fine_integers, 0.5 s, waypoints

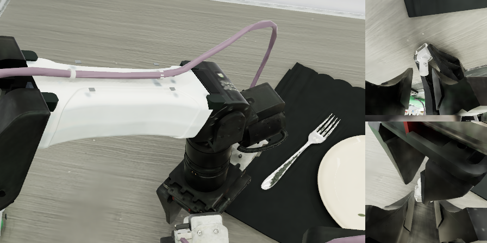R 180 53 22, 94 30 -17, 30 -95 -1, 31. L 187 55 61, -1 1 -100, -47 -88 0, 34. Camera -115 8 717, 58 11 -81, 19 -98 0
18013,5290,2222,-22301,-3301,-18804,3141,18672,5529,6070,-30401,7665,119,3376

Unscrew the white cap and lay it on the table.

17874,5063,2013,-22502,-3524,-18728,36,18731,5420,6078,-31037,4744,123,0
